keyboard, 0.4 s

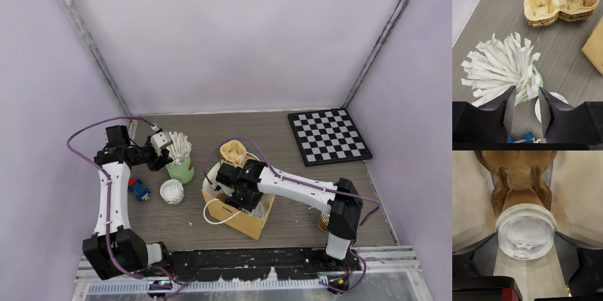R 66 815 299, -6 100 5, 48 -2 88, 77. L -225 696 455, 67 52 52, 50 21 -84, 33. Camera 940, -2 83 56, 100 3 0

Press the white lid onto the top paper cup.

R> x3
